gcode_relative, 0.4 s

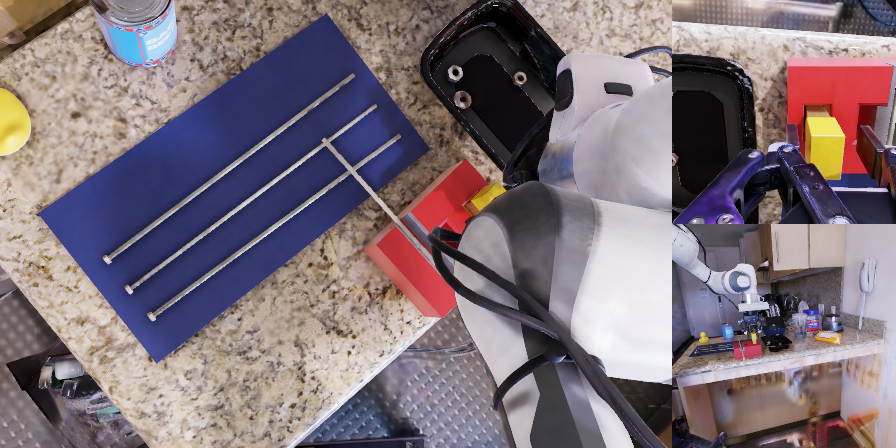R 534 -78 97, 0 0 -100, -66 75 0, 48. Camera 455 200 708, 10 -19 -98, -2 -98 19

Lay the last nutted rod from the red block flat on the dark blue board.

G91 G1 X-0.2 Y-0.1 Z2.9 A0.0 B0.0 C0.0 S48.0
